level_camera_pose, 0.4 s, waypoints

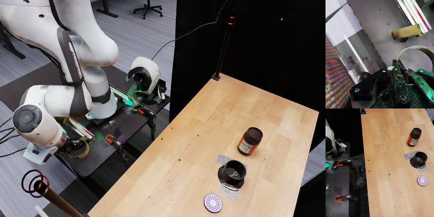R -387 693 401, -14 95 27, 93 3 37, 4. Camera 762, 0 74 68, 100 0 0
R403673350486595527593503537004

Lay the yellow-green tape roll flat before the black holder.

R406672352488595529592500538000
